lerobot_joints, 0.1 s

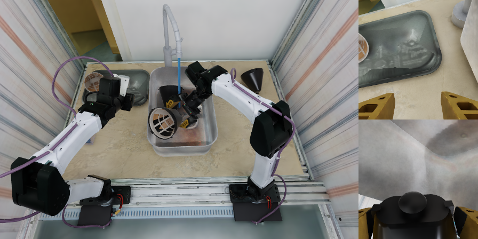R joints 34 109 96 -66 -46 85, 265 13 196, -28 67 -69, -77 -58 -25, 76. L joints -16 74 55 -23 -11 0, 370 232 196, 75 -1 -67, -15 -98 -15, 39. Camera -119 0 849, 49 0 -87, -1 -100 -1
{"right_j1.pos": 33.8, "right_j2.pos": 108.8, "right_j3.pos": 96.1, "right_j4.pos": -65.9, "right_j5.pos": -45.6, "right_j6.pos": 84.6, "right_grip.pos": 82, "left_j1.pos": -16.0, "left_j2.pos": 74.2, "left_j3.pos": 54.7, "left_j4.pos": -23.0, "left_j5.pos": -10.9, "left_j6.pos": -0.1, "left_grip.pos": 42}

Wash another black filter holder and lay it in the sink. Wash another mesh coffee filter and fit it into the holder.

{"right_j1.pos": 37.3, "right_j2.pos": 110.4, "right_j3.pos": 93.8, "right_j4.pos": -65.9, "right_j5.pos": -26.5, "right_j6.pos": 88.1, "right_grip.pos": 37, "left_j1.pos": -12.5, "left_j2.pos": 87.0, "left_j3.pos": 49.0, "left_j4.pos": 5.7, "left_j5.pos": -22.7, "left_j6.pos": -3.9, "left_grip.pos": 43}
